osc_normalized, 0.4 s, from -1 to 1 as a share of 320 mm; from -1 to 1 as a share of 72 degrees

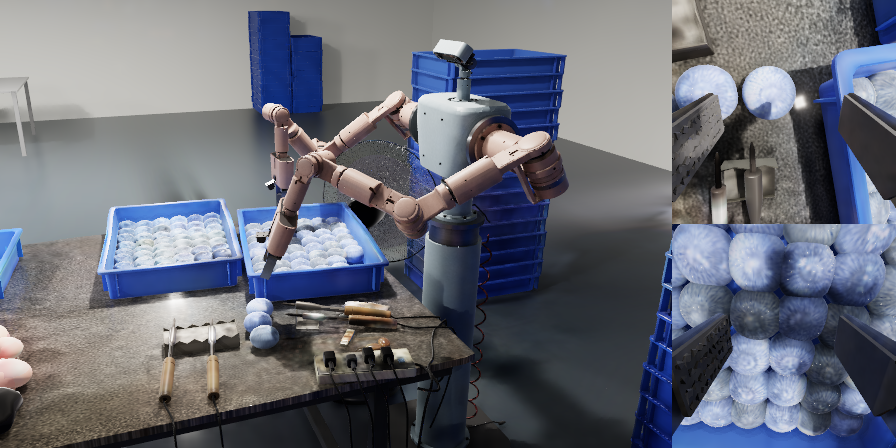R 451 -407 167, 1 1 -100, -1 -100 -1, 65. L 626 66 164, 29 -28 -92, -31 -93 18, 72. Camera 986 1615 864, -32 -88 -34, -94 34 0

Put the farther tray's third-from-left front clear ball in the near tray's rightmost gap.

[0.000, 0.000, 0.000, 0.000, 0.000, 0.000, -0.39, 0.000, 0.000, 0.000, 0.000, 0.000, 0.000, -0.78]
